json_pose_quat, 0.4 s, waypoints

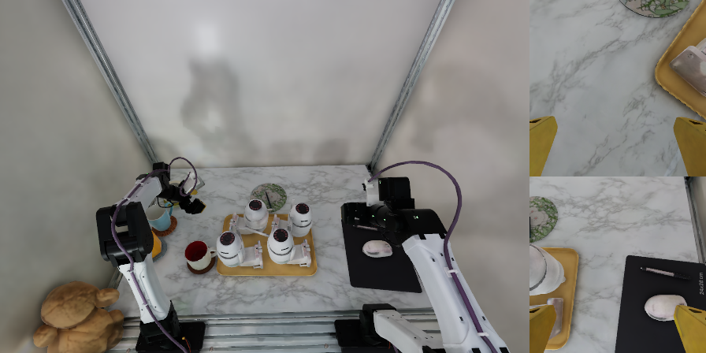R 282 -302 257, 65 1 -76, 1 -100 0, 93. L 453 284 120, 33 -55 -77, -82 -57 5, 92. Camera -116 -2 841, 69 1 -72, -1 -100 -2
{"right": {"position": [0.282, -0.302, 0.257], "rotation": [0.001, -0.938, -0.005, -0.346], "gripper": 0.093}, "left": {"position": [0.453, 0.284, 0.120], "rotation": [0.179, 0.837, -0.428, 0.290], "gripper": 0.092}}

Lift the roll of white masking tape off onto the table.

{"left": {"position": [0.521, 0.376, 0.092], "rotation": [0.094, 0.915, -0.263, 0.291], "gripper": 0.093}}
